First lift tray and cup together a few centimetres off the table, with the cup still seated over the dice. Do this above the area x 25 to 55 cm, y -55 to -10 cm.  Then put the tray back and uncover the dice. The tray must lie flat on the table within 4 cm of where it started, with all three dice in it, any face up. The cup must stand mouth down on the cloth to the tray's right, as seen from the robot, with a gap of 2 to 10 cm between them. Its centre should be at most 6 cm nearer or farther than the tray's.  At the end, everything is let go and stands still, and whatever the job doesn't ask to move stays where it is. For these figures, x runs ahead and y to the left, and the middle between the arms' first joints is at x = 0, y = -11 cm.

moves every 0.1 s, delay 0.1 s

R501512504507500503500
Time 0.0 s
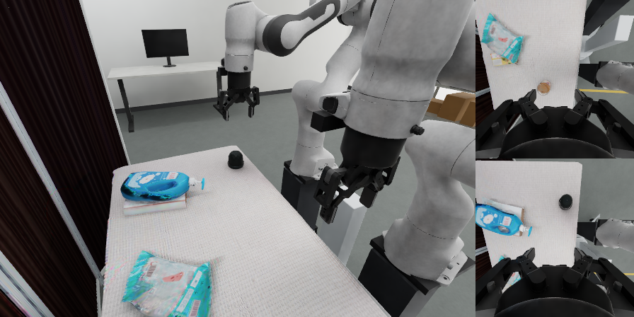C531 R500576437498600500592502540085e611493483 L547575321498600501591501542085e657492367

R502524509514500505500
R503534511516501507500
R501535511514501506500
R499526510510501505500
R500527509510501504500
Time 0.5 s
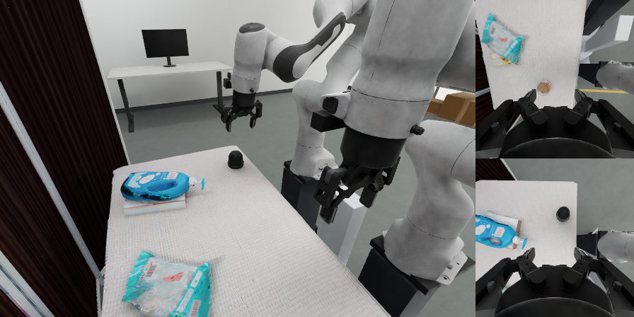C531 R502589442489597522592501540085e612492478 L547575321498600501591501542085e657492367

R500528510511500505500
R501530510511500504500
R501531509510500505500
R500530511511501505500
R501529510511501505500
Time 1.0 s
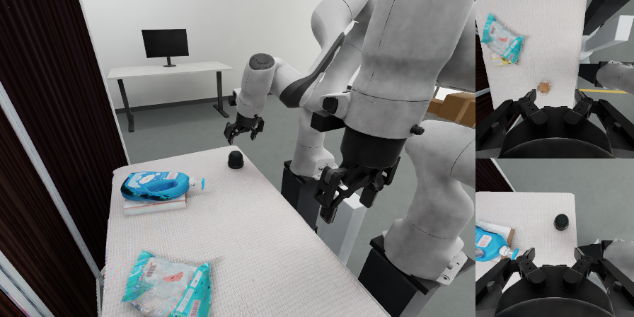C531 R503604447482590540592501539085e606489470 L547575321498600501591501542085e657492367

R501530509511500505500
R499529510512500505500
R501530510511500504500
R500531509510501504500
R499530509511501506500
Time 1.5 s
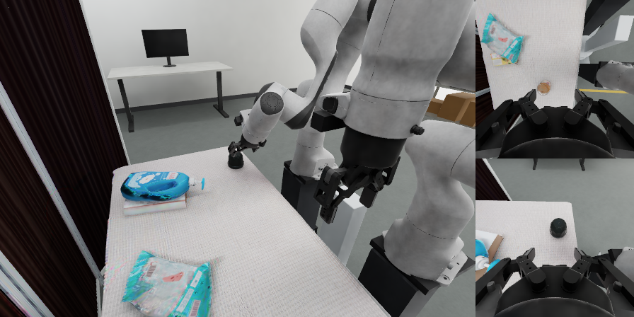C531 R504619453476579557592500539085e591486459 L547575321498600501591501542085e657492367

R500528508510500505500
R500525506509500504500
R497518507509500504500
R499518504508500504500
R500516503506500503500
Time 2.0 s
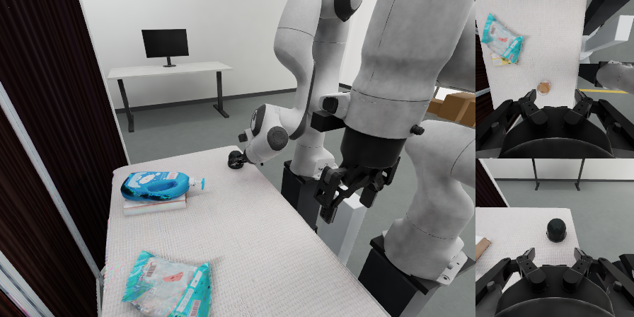C531 R505632457471565570592500538085e563486455 L547575321498600501591501542085e657492367

R498509502504500502500
R499507501505500502500
R499506502506500503500
R500508502506500503500
R499508502504500502500
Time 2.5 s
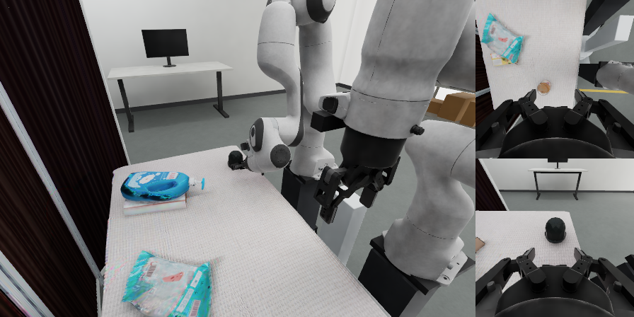C531 R505636459469557576592500538085e545492456 L547575321498600501591501542085e657492367

R498506502504500502500
R500507501505500502500
R500506501504500502500
R499504500
R498500500
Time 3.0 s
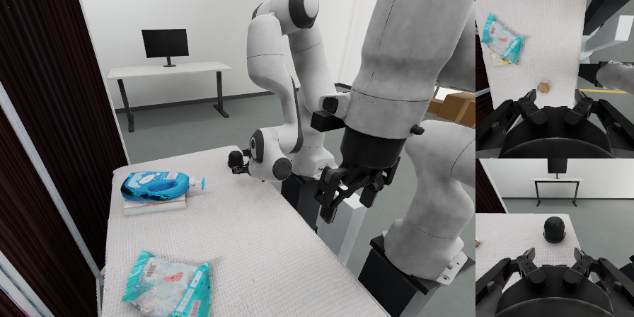C531 R506640460467550580593500538085e535497455 L547575321498600501591501542085e657492367

hold
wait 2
R496505509
R493511518
R490518527
R490522528
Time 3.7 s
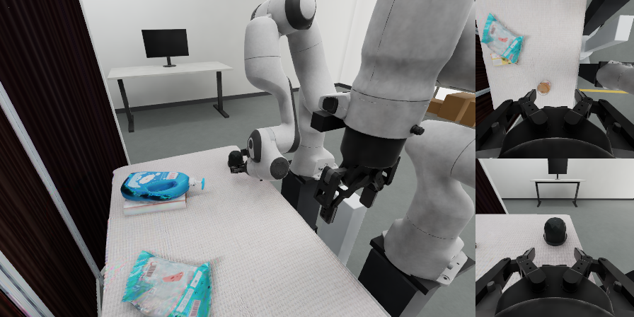C531 R503642465467550580592500538085e533498456 L547575321498600501591501542085e657492367

R493513516
R493509515
R491507517
R492509521
R494507518
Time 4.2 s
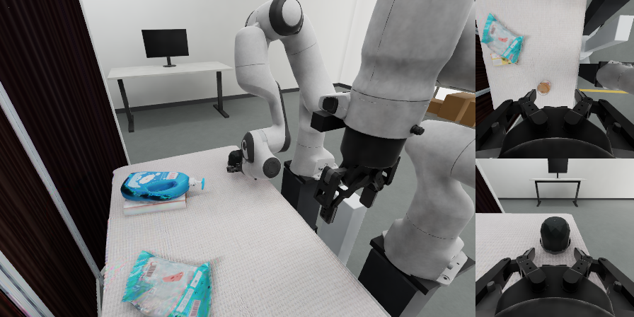C531 R499648475467550580592500538085e527502460 L547575321498600501591501542085e657492367

R494502512
R494501511
R496502511
R497501509
R497501507
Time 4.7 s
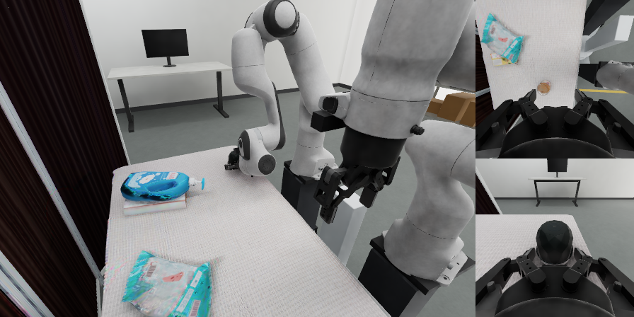C531 R497649482467550580593500538085e526503463 L547575321498600501591501542085e657492367

R497500506
R497500507
R497500508
R499500505
R500501502
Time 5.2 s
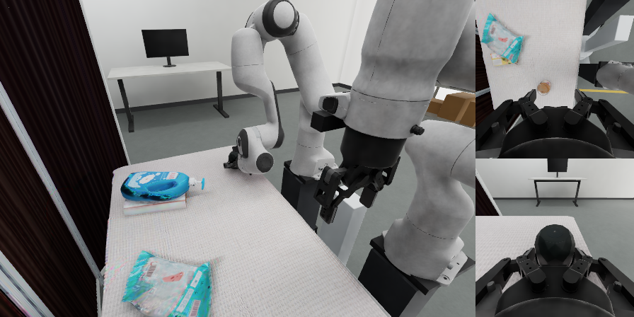C531 R495649485467550580593500538085e526502464 L547575321498600501591501542085e657492367

hold
hold
hold
R500500500500500500460
R500500500500500500460
R500500500500500500460
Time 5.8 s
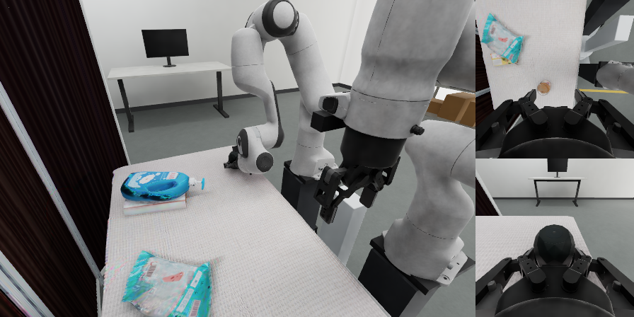C531 R495649485467550580592500538081e526502465 L547575321498600501591501542085e657492367

R500500500500500500460
R500500500500500500460
R500500500500500500460
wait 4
R500493500
R500485500
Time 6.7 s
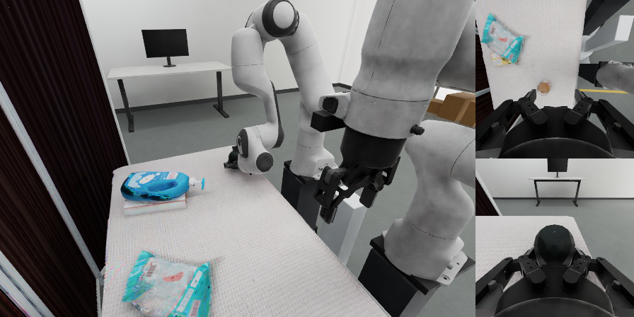C531 R495649485467550580592500538080e527501464 L547575321498600501591501542085e657492367

R499474494
R499469487
R499479486
R500491491
R501500496
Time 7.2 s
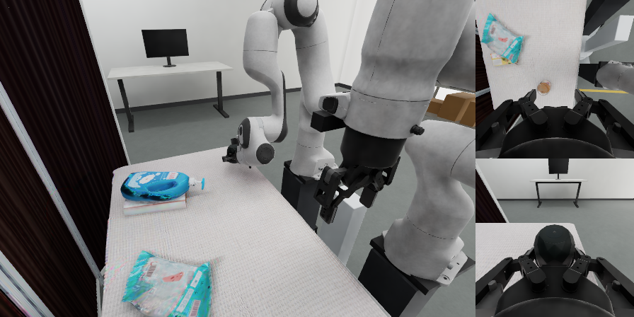C531 R494638481466550580592501539080e539494462 L547575321498600501591501542085e657492367

R499498495
R498495493
R499495493
R500496497
R500498500
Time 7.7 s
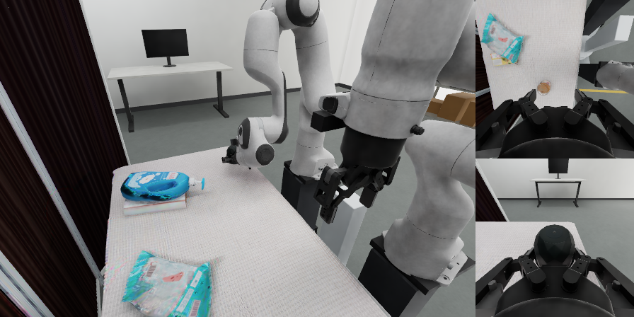C531 R494638478467550580592500538080e539494461 L547575321498600501591501542085e657492367

hold
hold
R501502506
R502505511
R503512515
R503516514
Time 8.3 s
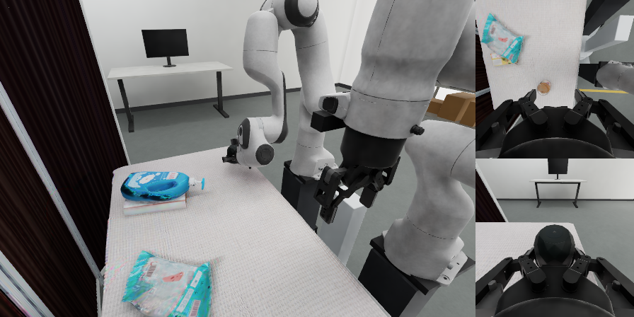C531 R495639481467550580592500538080e538494462 L547575321498600501591501542085e657492367

R501514511
R499511506
R498510503
R500510502
R500509502
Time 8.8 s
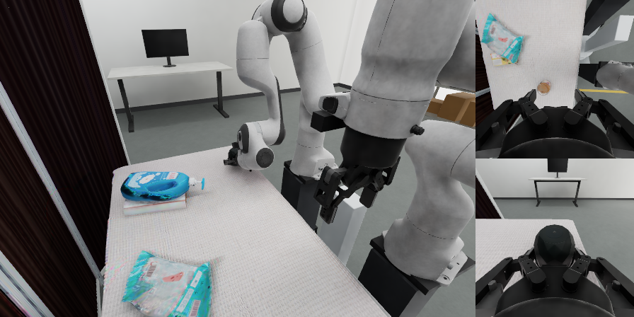C531 R495645485467550580593500538080e531498464 L547575321498600501591501542085e657492367

R499506501
R499506500
R499507501
R499508501
R499505501
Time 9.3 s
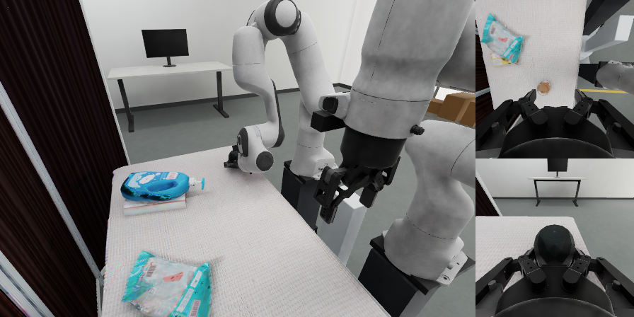C531 R496649485467550580593500538080e527501464 L547575321498600501591501542085e657492367

hold
hold
hold
R500501499500500500514
hold
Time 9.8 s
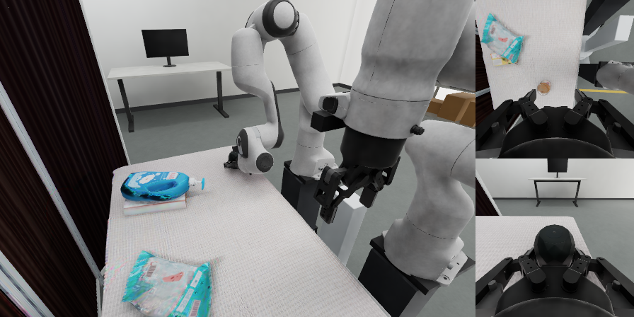C531 R495649485467550580592500538080e526502464 L547575321498600501591501542085e657492367

hold
hold
hold
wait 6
R500494501
R500488501
